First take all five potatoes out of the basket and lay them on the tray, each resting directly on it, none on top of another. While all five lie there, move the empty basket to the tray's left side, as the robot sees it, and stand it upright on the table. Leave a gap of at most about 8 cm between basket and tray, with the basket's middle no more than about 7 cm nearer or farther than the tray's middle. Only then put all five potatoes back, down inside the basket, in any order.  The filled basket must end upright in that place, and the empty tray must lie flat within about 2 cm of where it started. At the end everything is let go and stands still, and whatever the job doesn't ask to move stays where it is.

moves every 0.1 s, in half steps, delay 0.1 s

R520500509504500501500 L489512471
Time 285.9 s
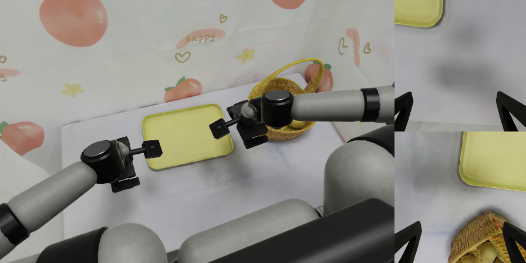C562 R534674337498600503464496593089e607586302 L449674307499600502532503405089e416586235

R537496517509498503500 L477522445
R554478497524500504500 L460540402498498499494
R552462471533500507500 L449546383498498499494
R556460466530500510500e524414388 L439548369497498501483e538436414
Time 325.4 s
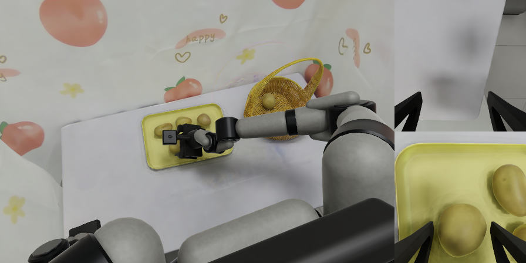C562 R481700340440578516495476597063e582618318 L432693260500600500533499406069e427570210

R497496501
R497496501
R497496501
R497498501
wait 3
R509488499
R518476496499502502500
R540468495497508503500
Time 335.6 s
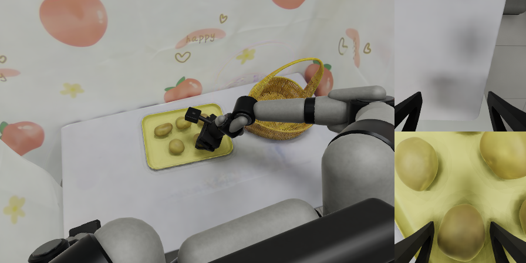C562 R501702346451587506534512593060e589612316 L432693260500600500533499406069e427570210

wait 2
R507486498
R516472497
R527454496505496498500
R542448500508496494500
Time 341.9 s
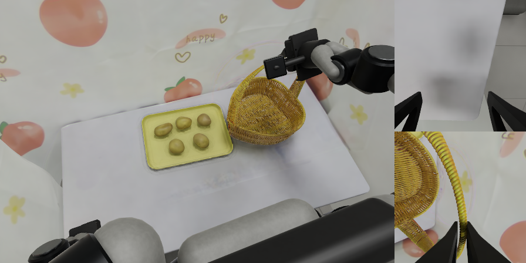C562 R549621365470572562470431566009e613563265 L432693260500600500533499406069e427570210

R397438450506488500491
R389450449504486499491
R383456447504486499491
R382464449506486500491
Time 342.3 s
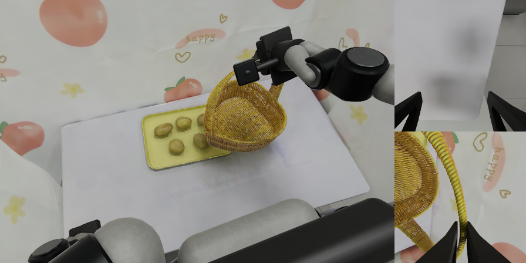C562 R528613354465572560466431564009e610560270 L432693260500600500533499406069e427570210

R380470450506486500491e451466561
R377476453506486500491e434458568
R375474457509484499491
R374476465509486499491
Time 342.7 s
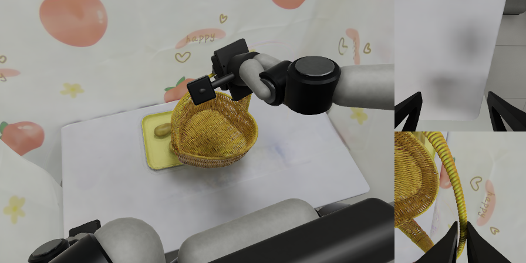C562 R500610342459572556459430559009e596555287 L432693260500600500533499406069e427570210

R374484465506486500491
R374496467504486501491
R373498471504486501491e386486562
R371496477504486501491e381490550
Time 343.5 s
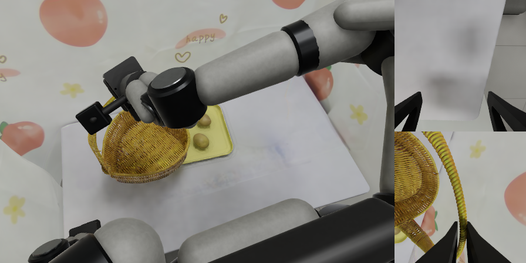C562 R453614332451572549449431552009e556555309 L432693260500600500533499406069e427570210

R371522500505486504491
R374532503503486503491
R379546503502486501491
R392552507503486499491
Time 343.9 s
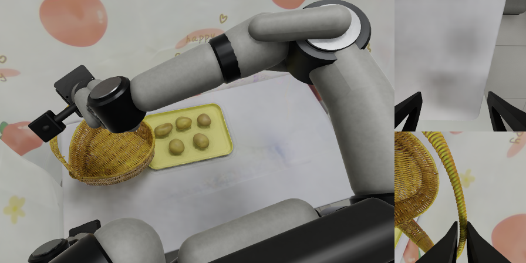C562 R425623333446571545446430546009e533564311 L432693260500600500533499406069e427570210

R406554510504488499491e425558497
R429546509504492501491e443552499
R444542508501494503491
R464532507502494501491
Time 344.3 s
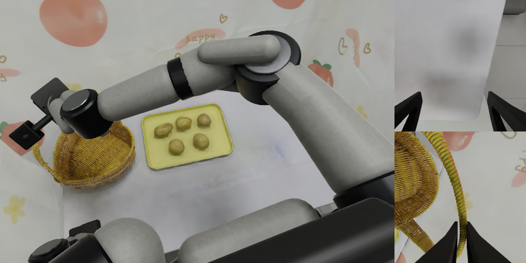C562 R412634334444571541443430543009e522573311 L432693260500600500533499406069e427570210

R478524509
R489518509
R493514508
R497504508504498501536
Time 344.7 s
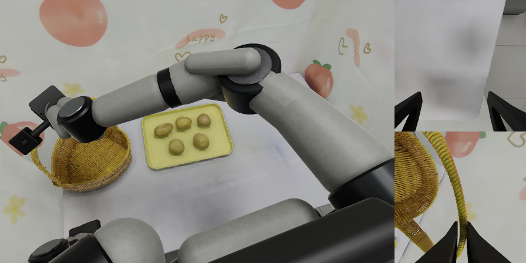C562 R409637334443571541443430542012e519576310 L432693260500600500533499406069e427570210

R501502509504498501536
R502500511504500499528
R502496511504500499508
R502496511
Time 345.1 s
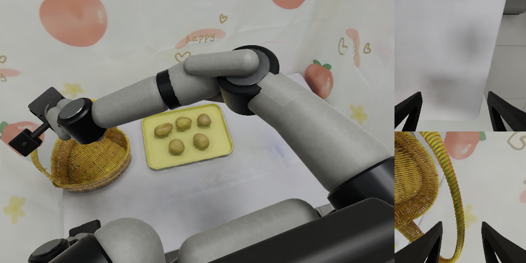C562 R409638334443571541443430542043e518577310 L432693260500600500533499406069e427570210

R502496511
R503498510
R502498507
R501498504
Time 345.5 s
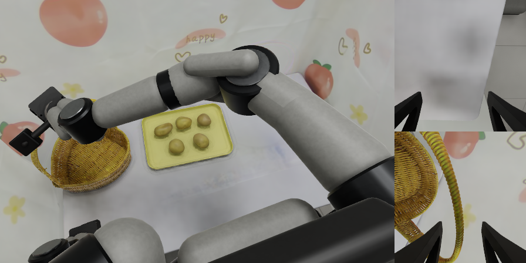C562 R409638334443571541443429541043e518577310 L432693260500600500533499406069e427570210

hold
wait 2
R510490495
R520480490
R546466490496504499500
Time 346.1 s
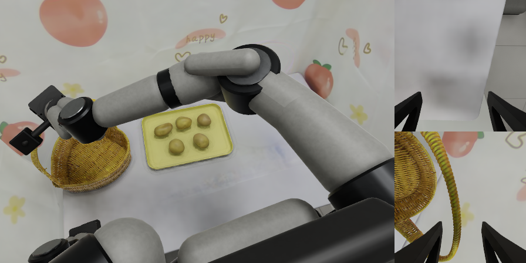C562 R410636334442571541442429540043e521574311 L432693260500600500533499406069e427570210

R566460498492508497500
R597454514489512494500
R620458527488514492500
R636470530487516489500
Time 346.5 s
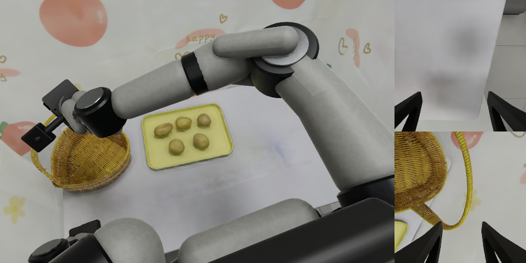C562 R431629334449576539441436549043e537566313 L432693260500600500533499406069e427570210

R641478527485516488500
R643496520483514488500e618476502 L501484503
R644508518485514488500e618486494 L502468505
R642524511485514488500 L513458530
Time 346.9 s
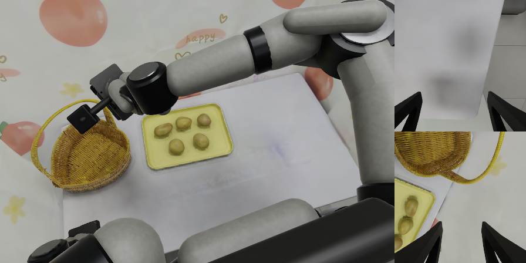C562 R455627337457583535441444558043e556560313 L432690259501600499534499406069e428570210

R643532509483514488500 L520458553502498501500
R640538504483512488500 L532466591
R636534505485512488500 L547478616504496501500
R635540500486510487500 L563488632503498499500
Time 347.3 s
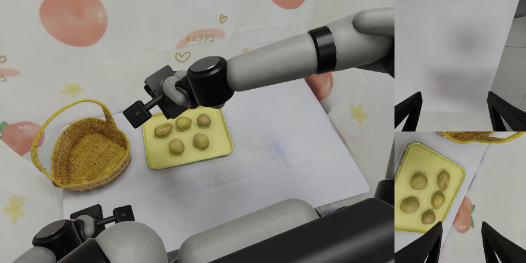C562 R487637339470591528442459570043e578558306 L437683277498600500537500407069e424573218

R631538501487510487500 L569494632501498496500e459550625
R630540498487510489500 L567498631503498499493e473548639
R630540498485510488500 L554490639505498504493
R632542499485510488500 L560490645506498502493
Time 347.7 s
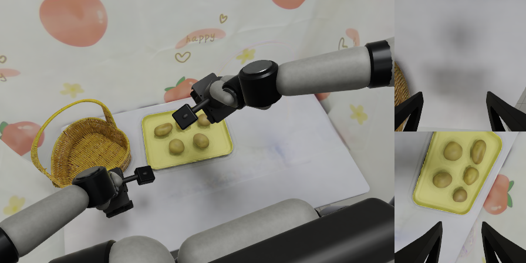C562 R514646339480596520443472577043e593558294 L448682304497600502541503409062e419584242

R628542498487510489500 L564504626500496500500
R627546499487510489500 L570510617497496497500
R628546502487510489500 L570506623499496497500
R632546503489512488500 L564504626
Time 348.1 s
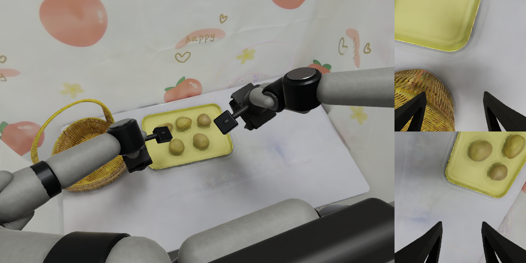C562 R536655338488598512444483581043e602560285 L457682327496600501544503410061e423594262

R629546500489512488500 L566504627501498498500
R627546499487510489500 L558500615502498501500
R629546500487510489500 L553496603502498501500
R618544496488510492500 L541496571
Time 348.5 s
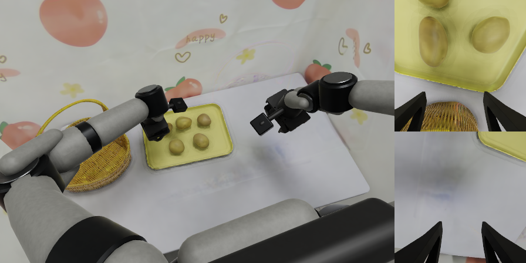C562 R562664339497600505448494585043e607563277 L467685348497600500547501412061e434600280

R602540493489508494500e520518479 L531488557
R573524496495504496500e517516482 L519490530
R556518496 L507494515
R527508496 L504496506
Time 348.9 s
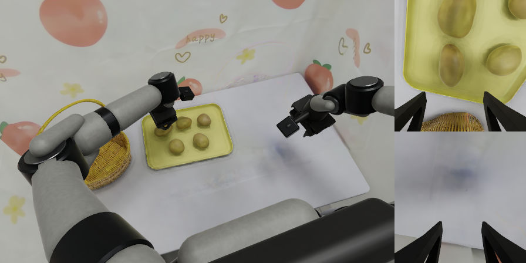C562 R578670338500600501450499587043e610565274 L470684355497600500547502412060e440601286

R510504497 L502496505
L502496505
L502496505
L502496505
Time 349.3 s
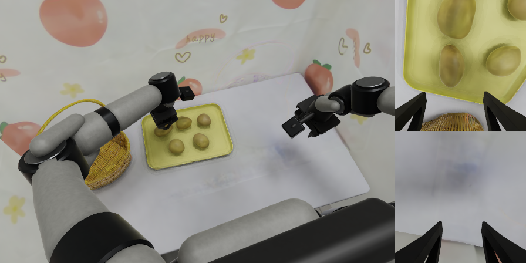C562 R580670338500600501451499587043e611565273 L471684355497600500547502412061e440601286

L501496504
hold
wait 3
L496530501
L489560501498500499500
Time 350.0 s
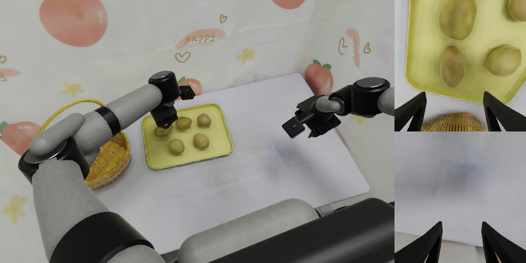C562 R580670338500600501451499587043e611565273 L470683356497600501547503412060e441602286

L489580501
L493580502
L502560501
L510544497502500501500
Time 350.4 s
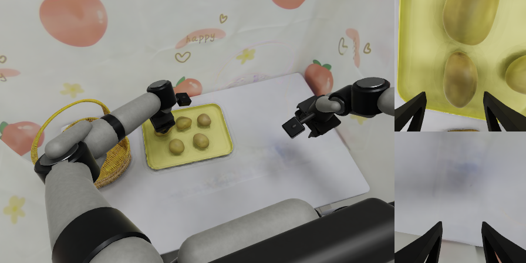C562 R580670338500600501451499587043e611565273 L468697357497600500547501412060e443608287

L509530499
L505526498
L501524498
L501524498
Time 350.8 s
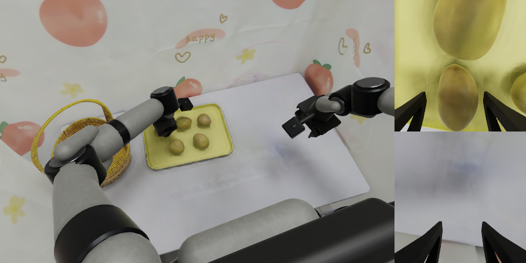C562 R580670338500600501451499587043e611565273 L469702357496600501547502412060e444612288

L503516499500500500468
L503508499500500500468
L502502501500500500481
L502502501500500500487
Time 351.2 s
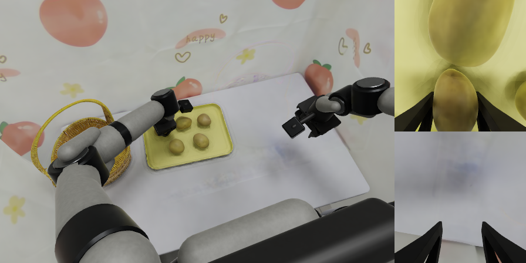C562 R580670338500600501451499587043e611565273 L469704357496600500547502412042e444613288

L500502500502500501487
L503502499500500500487
hold
hold
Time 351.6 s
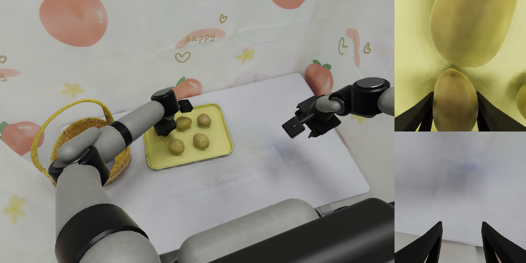C562 R580670338500600501451499587043e611565273 L469704357496600501547503412042e444613288

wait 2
L501486498500502500490
L499470496502502501490
L487452487504504506490
L464438481506504513490
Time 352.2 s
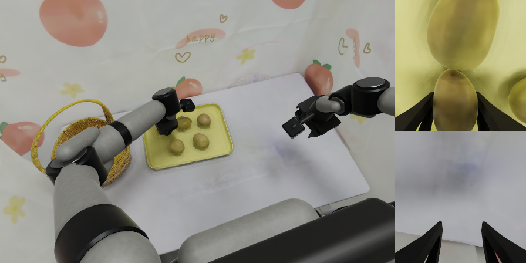C562 R580670338500600501451499587043e611565273 L470698356495600504544505410042e441609285

L439426462511510523490
L422414450517514531490
L400416440519518536490
L384422439521520537490
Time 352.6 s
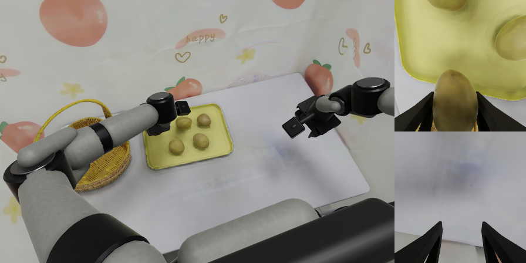C562 R580670338500600501451499587043e611565273 L460684347480597515531520407042e433598277

L368440440520520539490
L362450446519522536490
L358472457516524533490
L353484466512524532490
